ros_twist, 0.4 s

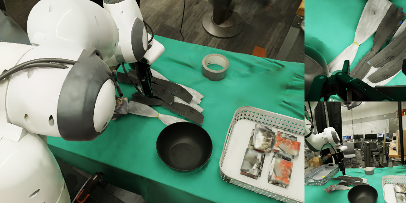R 511 136 120, 5 -23 -97, 77 62 -11, 80. Camera 10 -227 961, 45 32 -83, 58 -82 0

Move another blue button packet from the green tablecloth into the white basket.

twist: {linear: {x: -0.107, y: 0.181, z: -0.067}, angular: {x: 0.00, y: 0.00, z: -0.01}}
gripper: {position: 0.080}
